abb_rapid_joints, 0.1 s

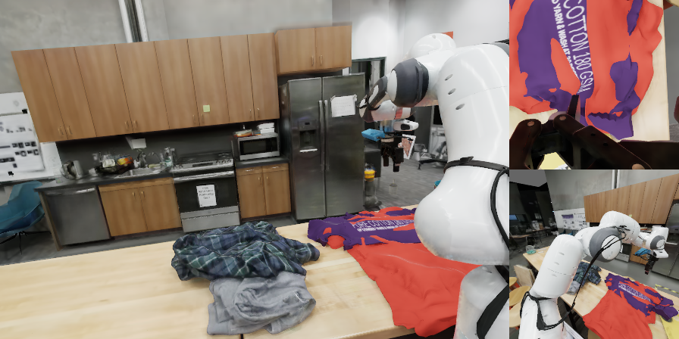R joints -26 32 -7 -80 3 113 76, 614 -366 253, -1 1 -100, 94 -33 -1, 88. Camera -212 431 581, 94 -23 -26, -27 -96 -11
MoveAbsJ [-25.6,32.0,-6.7,-79.9,3.0,113.2,76.5], vmax, fine, tool0;
g_MoveTo 88.0;

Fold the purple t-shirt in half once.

MoveAbsJ [-25.3,31.4,-7.2,-80.4,2.9,113.3,76.5], vmax, fine, tool0;
g_MoveTo 87.9;
